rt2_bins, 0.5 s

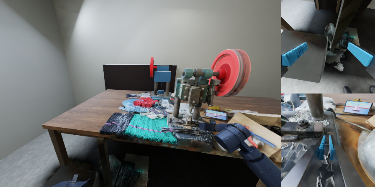R 721 -480 18, 81 -18 -56, -21 -98 1, 9. L 568 398 -310, 72 -2 -69, -1 -100 3, 92. Base. Camera 133 -1 463, 95 0 -31, 1 -100 1

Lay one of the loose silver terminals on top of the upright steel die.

0 127 135 136 123 102 129 247 128 128 128 128 128 128 1 128 128 128
